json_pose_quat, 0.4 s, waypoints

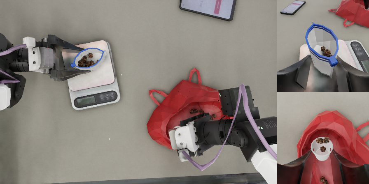R 211 -180 51, -16 64 -75, 98 22 -3, 34. L 396 86 57, 6 -100 -3, -100 -6 0, 49. Camera 302 0 706, 2 -9 -100, 2 -100 9
{"right": {"position": [0.211, -0.180, 0.051], "rotation": [0.285, -0.589, -0.726, -0.211], "gripper": 0.034}, "left": {"position": [0.396, 0.086, 0.057], "rotation": [0.479, 0.523, -0.492, 0.505], "gripper": 0.049}}

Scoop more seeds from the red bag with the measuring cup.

{"right": {"position": [0.213, -0.170, 0.071], "rotation": [0.308, -0.576, -0.717, -0.243], "gripper": 0.025}, "left": {"position": [0.396, 0.086, 0.056], "rotation": [0.473, 0.525, -0.494, 0.506], "gripper": 0.045}}
